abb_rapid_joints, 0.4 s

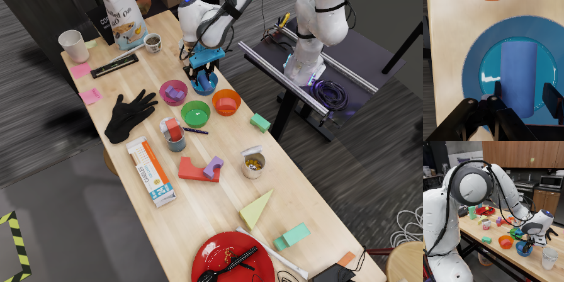R joints -17 5 -15 -136 23 136 56, 432 -218 24, 7 25 -97, 96 -27 0, 51. Camera 922 392 962, -30 -34 -89, -74 67 -1
MoveAbsJ [-16.6,5.3,-15.3,-135.8,23.3,135.5,55.6], vmax, fine, tool0;
g_MoveTo 50.5;

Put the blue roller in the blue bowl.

MoveAbsJ [-16.2,1.1,-15.5,-135.7,20.4,131.7,59.1], vmax, fine, tool0;
g_MoveTo 50.3;
